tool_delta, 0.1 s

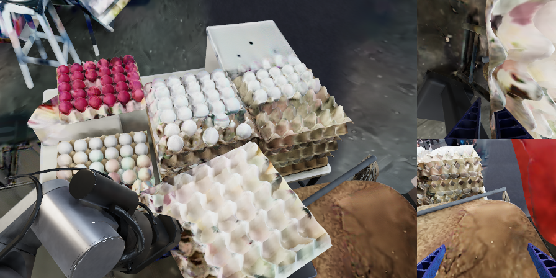R 564 681 141, -14 29 95, 99 3 14, 103. L -34 616 188, 36 90 23, 79 -43 45, 18. Camera 953, 5 80 59, 100 -6 0

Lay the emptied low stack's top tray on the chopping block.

L492509508500498505482
